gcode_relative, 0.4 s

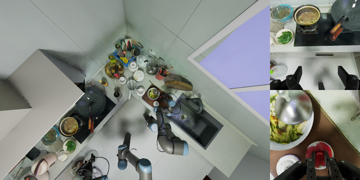R 134 -670 62, 18 -10 -98, -50 -87 0, 26. L 370 358 413, 48 2 -88, 0 -100 -2, 87. Camera 418 -394 1453, 7 -7 -100, -74 -67 0

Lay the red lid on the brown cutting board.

T1 G91 G1 X1.0 Y0.4 Z-13.6 A0.0 B0.0 C0.0 S0.0
T2 G91 G1 X0.0 Y0.0 Z0.0 A0.0 B0.0 C0.0 S87.6
